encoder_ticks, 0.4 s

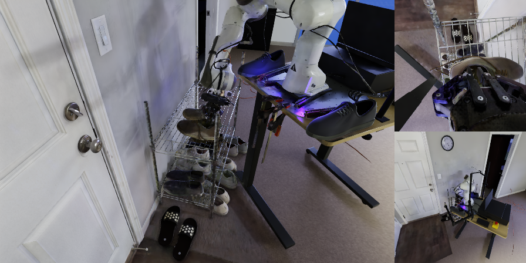R joints -76 78 36 -125 43 205 28, 364 -220 -214, 27 13 -95, 70 -71 11, 19. Camera 827 752 570, -29 -73 -62, -93 37 0
1180,2935,2463,629,2536,4381,2366,19

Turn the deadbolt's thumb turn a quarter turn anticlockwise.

1176,2734,2500,488,2613,4330,2408,27
